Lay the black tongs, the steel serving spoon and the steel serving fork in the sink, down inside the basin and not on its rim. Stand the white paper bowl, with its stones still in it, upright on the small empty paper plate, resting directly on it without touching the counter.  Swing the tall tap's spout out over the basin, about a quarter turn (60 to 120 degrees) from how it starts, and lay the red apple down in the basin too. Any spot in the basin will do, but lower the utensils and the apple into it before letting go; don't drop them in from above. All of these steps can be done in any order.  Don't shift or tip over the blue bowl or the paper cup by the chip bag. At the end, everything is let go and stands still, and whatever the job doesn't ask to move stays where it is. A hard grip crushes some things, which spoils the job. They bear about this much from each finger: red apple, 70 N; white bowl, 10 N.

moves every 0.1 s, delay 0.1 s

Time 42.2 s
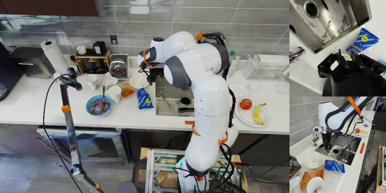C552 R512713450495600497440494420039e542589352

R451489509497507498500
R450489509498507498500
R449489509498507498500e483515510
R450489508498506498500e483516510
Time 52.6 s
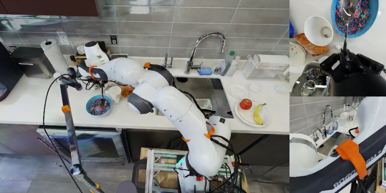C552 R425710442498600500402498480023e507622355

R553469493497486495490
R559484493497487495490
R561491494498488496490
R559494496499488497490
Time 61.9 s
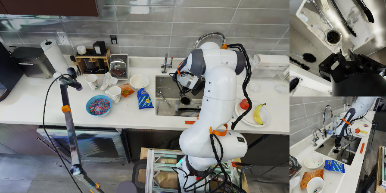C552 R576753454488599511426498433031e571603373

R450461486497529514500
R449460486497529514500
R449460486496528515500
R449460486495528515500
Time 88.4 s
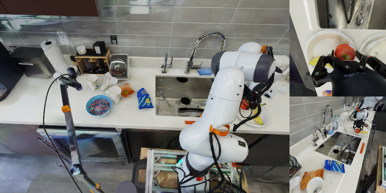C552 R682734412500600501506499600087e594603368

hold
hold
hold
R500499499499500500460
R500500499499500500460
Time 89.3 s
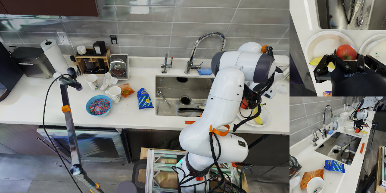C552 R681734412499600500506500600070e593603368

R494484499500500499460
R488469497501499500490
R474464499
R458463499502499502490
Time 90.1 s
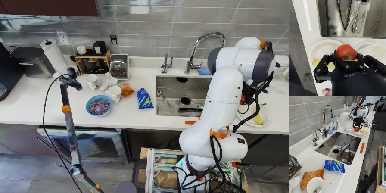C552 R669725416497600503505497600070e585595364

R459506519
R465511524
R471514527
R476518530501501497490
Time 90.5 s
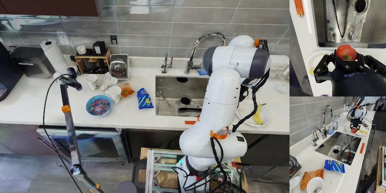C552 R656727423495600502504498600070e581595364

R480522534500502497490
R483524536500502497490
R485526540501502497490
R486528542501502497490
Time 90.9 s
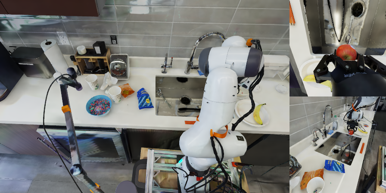C552 R649733432496600501504499600070e579599369

R487527542501502497490
R487528543501502497490
R486529544501502497490
R486528542501502497490
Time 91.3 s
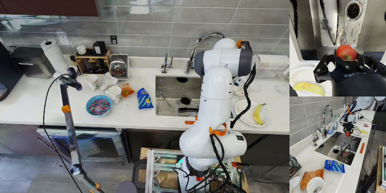C552 R644740442497600500504500600070e577606375

R485529542501502497490
R485530542501502498490
R485530541501502498490
R484532540501502498490
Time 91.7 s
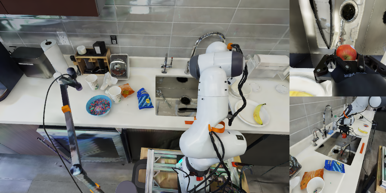C552 R638748453499600499504501600070e575614380

R484535538
R483535536
R485540532
R488542528
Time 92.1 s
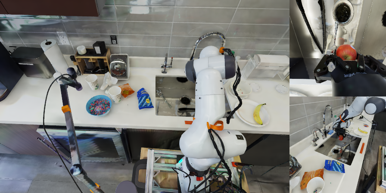C552 R633757462500600499504501600070e574624385

R490541524
R494533519502503500490
R497528516502503501490
R500524513502503501490
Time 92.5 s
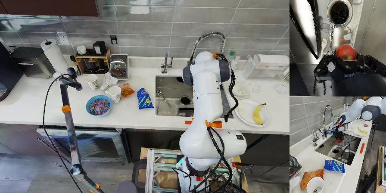C552 R630768465501600498504502600070e574633388

R501521512503502501490
R501519510503502501490
R500516509503502501490
R500514509503502501490
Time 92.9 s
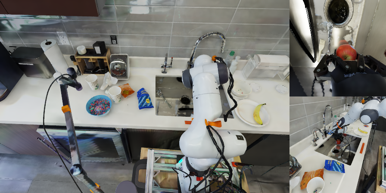C552 R630773466500600497504503600070e574638389

R500512509503502500490
R500512509503502500490
R500512509503503500490e510509500
R500510508503503501490e510507500
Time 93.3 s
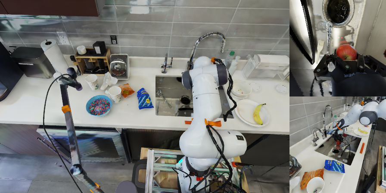C552 R629776467500600497504503600070e575641390

R502507507503502500490
R504504506503502500490
R503502506503502499490
R502501506
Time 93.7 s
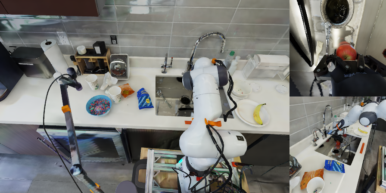C552 R629778467499600498505502600070e576642390

R502501506
R502501504
R502500502
hold
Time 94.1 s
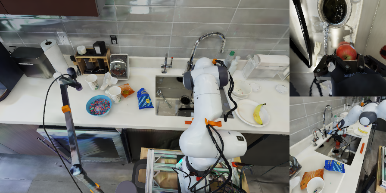C552 R629778469500600500506500600070e577642390

hold
hold
hold
hold
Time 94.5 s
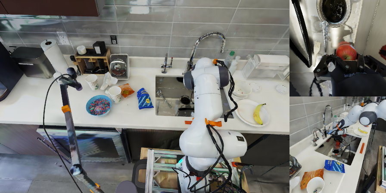C552 R630778469500600500507500600070e577643389

R499499499499499500517
R499499499499499500518
R499482499500499500518
R499465498501500501512
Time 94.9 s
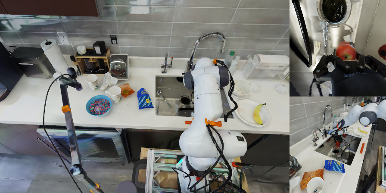C552 R630778469500600501506499600084e577641389

R499446494502499501500
R498431487503498501500
R496423479505497501500
R493421473507495502500
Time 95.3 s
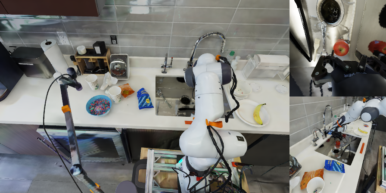C552 R632762473501600506506494600087e577631387

R491422469509494502500
R489424466510494502500
R488425468511494503500
R487426471511495503500
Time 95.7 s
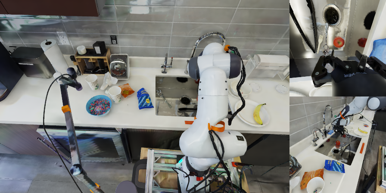C552 R633740469501599515501485599087e575612379

R487426477510495503500
R488426482509496503500
R489427488508497503500
R490428492507497502500
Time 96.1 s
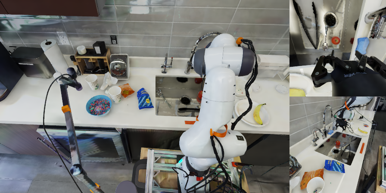C552 R632718469499597526498474597087e575597368

R491430495505496502500
R491432497503496502500
R491433501502497503500
R491434505502498503500
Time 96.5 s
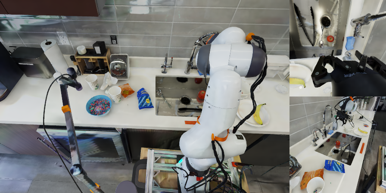C552 R631696471499594533495467594087e574589359

R492434511502498502500
R492435514502498502500
R492437518502498502500
R493438520502498502500
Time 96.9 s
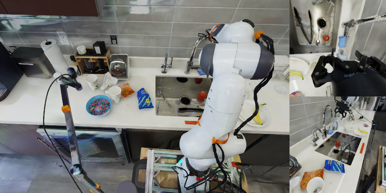C552 R630675477498593538493462592087e574585353

R493440523503498501500
R493441526503498501500
R492444532503498501500
R492448537503498501500
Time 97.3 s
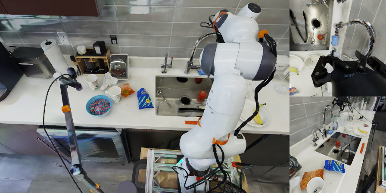C552 R628656486498590544491456589087e574584353

R494471544502498500500
R496494546501499500500
R496513546500499501500
R496519536
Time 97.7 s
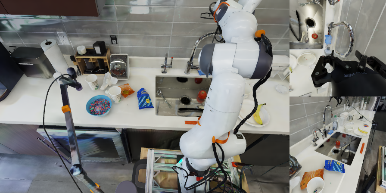C552 R627646496499588547489453588087e574587357

R496523529
R496522521499499503500
R494520517500499503500
R493518515500499504500
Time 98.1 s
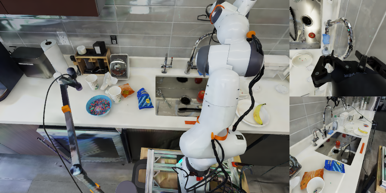C552 R628651502500589547489454588087e575593363

R493516514500499504500
R494514513501499503500
R494514512501499503500
R494514512501499503500
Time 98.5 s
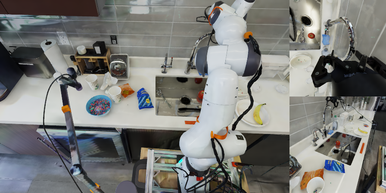C552 R627655503499589546489454588087e575595365

R494513513501499503500
R495512512501499503500
R495509511502499503500
R495507509502499503500
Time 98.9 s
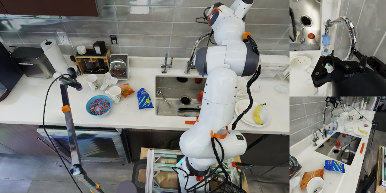C552 R627657505499589545489455589087e575596367

R495505508502499502500
R495505508502499502500
R495505508502499502500
R496505507
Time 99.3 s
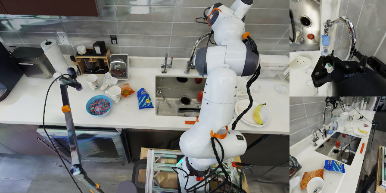C552 R627657505498589546491454588087e575596367

R498504505
R499502503
hold
hold
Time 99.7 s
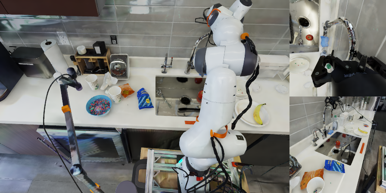C552 R626659507497588547490453588087e575597368

R501498499
R501499498
R501500498
R501500498
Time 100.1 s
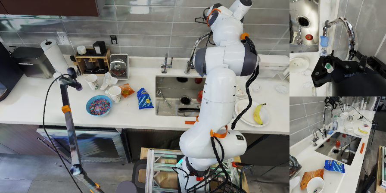C552 R626658507497588547490453587087e575597368

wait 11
R499503488498502501500
R499506477497505502500
R497506466496510504500
R493503458495515505500
R488500453494519506500
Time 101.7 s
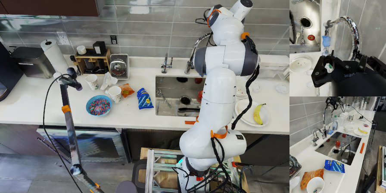C552 R627660502498589545496455589087e574595365

R484499449493522506500
R479499448493523507500
R474499449493523507500
R470499451493523507500
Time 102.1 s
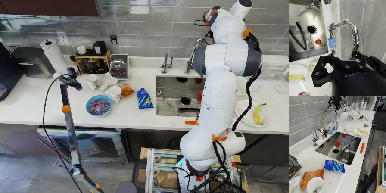C552 R624659491502592540518461590087e570588358

R466499454493523507500
R462499458493523507500
R459499461493523507500
R455499464493523507500
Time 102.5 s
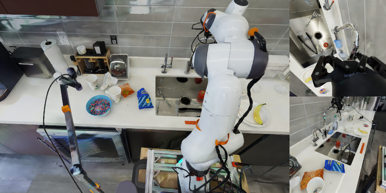C552 R617659481504594534541467585087e567582350

R453499467493523507500
R450498470492523507500
R449498474492523507500
R449498479493523506500
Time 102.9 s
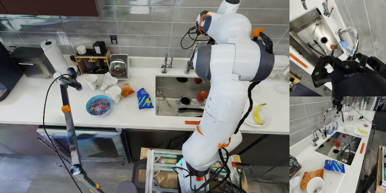C552 R605659475505596527561475575087e566579344

R450497484493524505500
R466478488495517503500
R482459491496510502500
R493439490498506500500
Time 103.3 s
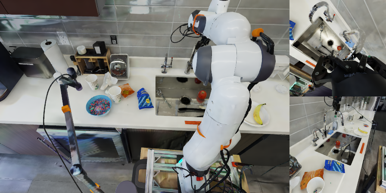C552 R594657472504598521575483564087e565578341

R498424488499504499500
R500439489500503499500
R501460491499503499500
R502482494499503498500
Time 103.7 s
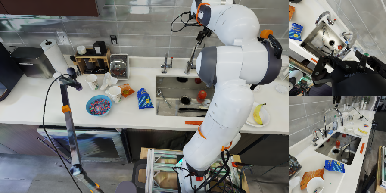C552 R593639470502598522575484564087e566577338

R503494497498503497500
R503497498498503496500
R503497499498503496500
R502496500499503497500
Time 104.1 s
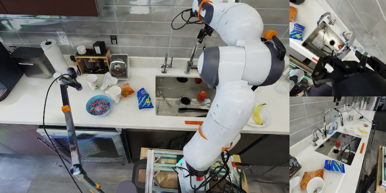C552 R594639469503598520576484563087e567576337

R501496501
R500497502
hold
hold
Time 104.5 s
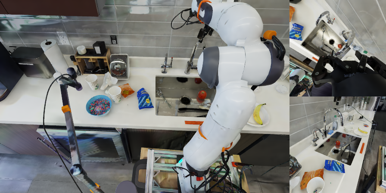C552 R594638469505598520577483562087e567577337

hold
hold
hold
hold
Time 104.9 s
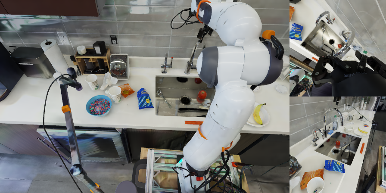C552 R594638469506598520577483562087e566577338

hold
hold
hold
hold
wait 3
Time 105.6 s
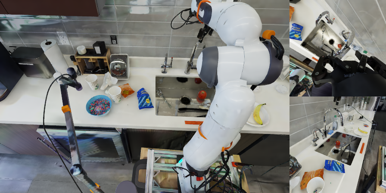C552 R594638469506598520577483562087e566577338

hold
hold
hold
hold
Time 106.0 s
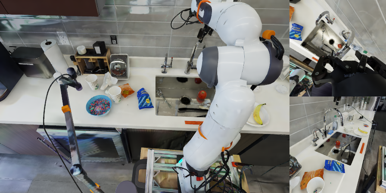C552 R594638469506598520577483562087e566577338

hold
hold
hold
hold
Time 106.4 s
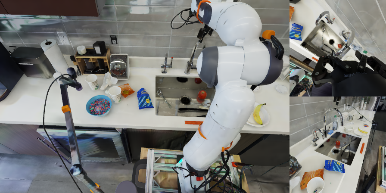C552 R594638469506598520577483562087e566577338

hold
hold
hold
hold
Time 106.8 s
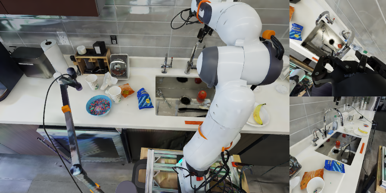C552 R594638469506598520577483562087e566577338

done
